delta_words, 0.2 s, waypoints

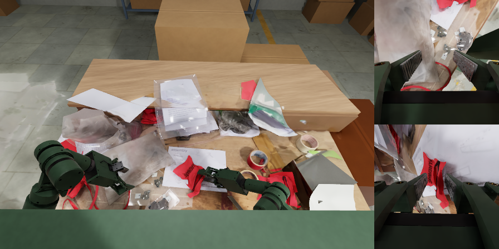R 79 795 287, -59 70 40, 60 71 -37, 39. L -231 706 239, 26 96 14, 47 0 -88, 68. Base. Head 0 54. Camera 849, 0 81 58, 100 -1 0

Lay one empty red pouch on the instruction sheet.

R left 1 near 1 tipright 1 open 1 L near 1 tipaway 0 open 2 B500500500 E500499
